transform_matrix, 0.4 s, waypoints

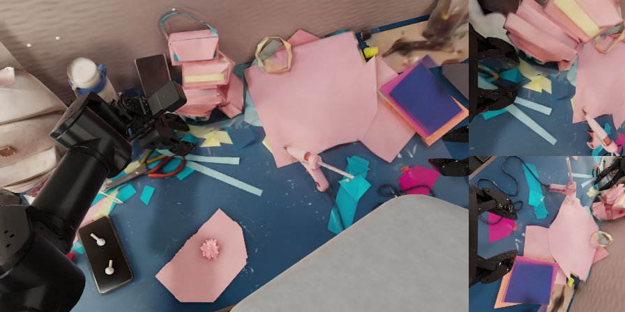R 310 -468 106, 48 32 -82, 56 -83 0, 65. L 551 48 13, 4 -54 -84, -100 -7 -1, 45. Camera 151 58 873, 34 -11 -93, -31 -95 0
right matrix: 0.679 0.560 0.475 0.310 0.457 -0.829 0.324 -0.468 0.575 -0.003 -0.818 0.106; gripper: 0.065
left matrix: 0.050 -0.998 0.043 0.551 -0.839 -0.065 -0.541 0.048 0.542 -0.009 -0.840 0.013; gripper: 0.045

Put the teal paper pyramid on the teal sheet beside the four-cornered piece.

right gripper: 0.066
left matrix: 0.050 -0.998 0.039 0.549 -0.839 -0.063 -0.540 0.046 0.541 -0.006 -0.841 0.008; gripper: 0.044
